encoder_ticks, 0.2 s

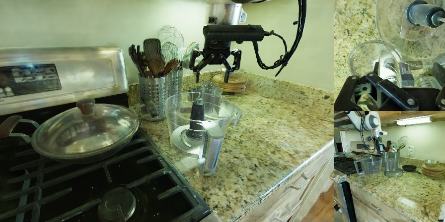R joints 8 11 7 -117 -7 133 47, 589 135 185, 10 -5 -99, 46 89 0, 88. Camera 195 503 346, 79 -41 -45, -46 -89 0
2136,2172,2124,713,1964,3560,2581,88

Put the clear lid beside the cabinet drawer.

2114,2209,2110,742,1952,3587,2514,88
